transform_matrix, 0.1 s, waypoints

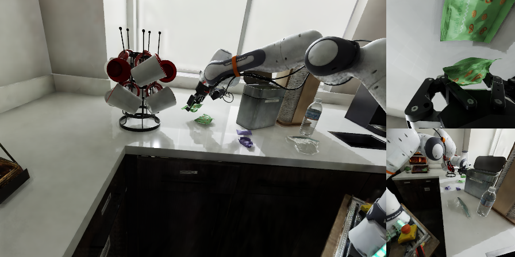R 855 -80 49, 40 11 -91, -23 97 1, 71. Camera 164 656 389, 61 -68 -41, -70 -70 11
matrix: -0.890 -0.229 0.396 0.855 -0.203 0.973 0.106 -0.080 -0.409 0.014 -0.912 0.049; gripper: 0.071

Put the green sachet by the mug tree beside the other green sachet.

matrix: -0.879 -0.249 0.407 0.876 -0.224 0.968 0.109 -0.081 -0.421 0.004 -0.907 0.010; gripper: 0.031
